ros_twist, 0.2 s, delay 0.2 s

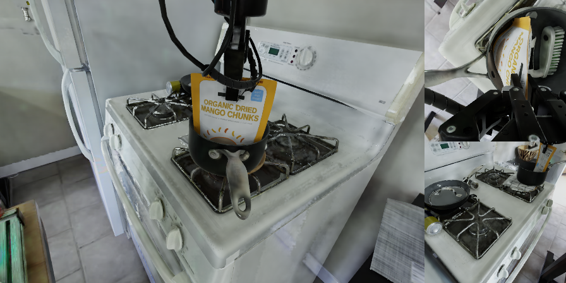R 484 -103 221, 0 0 -100, 73 68 0, 8. Camera 227 -365 348, 54 65 -53, 79 -62 4

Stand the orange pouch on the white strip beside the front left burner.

twist: {linear: {x: 0.008, y: 0.013, z: 0.157}, angular: {x: 0.00, y: 0.00, z: 0.00}}
gripper: {position: 0.000}
